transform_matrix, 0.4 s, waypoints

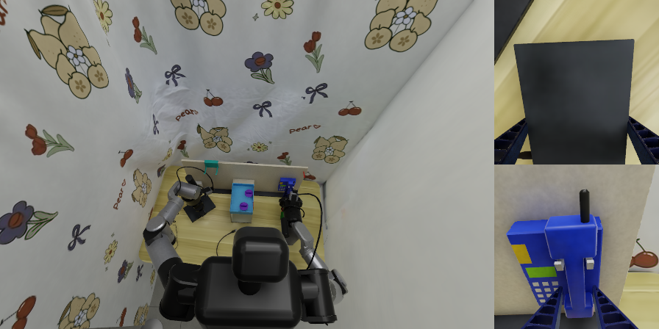R 538 -233 139, 97 -2 -24, -3 -100 -3, 34. L 468 280 23, 10 -13 -99, -80 -60 0, 102. Camera -82 22 1413, 52 -1 -85, 2 -100 2
right matrix: 0.241 -0.029 0.970 0.538 -0.040 -0.999 -0.019 -0.233 0.970 -0.034 -0.242 0.139; gripper: 0.034
left matrix: 0.593 -0.799 0.100 0.468 -0.789 -0.601 -0.129 0.280 0.163 -0.002 -0.987 0.023; gripper: 0.102

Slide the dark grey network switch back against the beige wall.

right matrix: 0.241 -0.028 0.970 0.538 -0.039 -0.999 -0.019 -0.233 0.970 -0.033 -0.242 0.139
left matrix: 0.490 -0.868 0.087 0.482 -0.855 -0.497 -0.145 0.279 0.169 -0.004 -0.986 0.023; gripper: 0.090
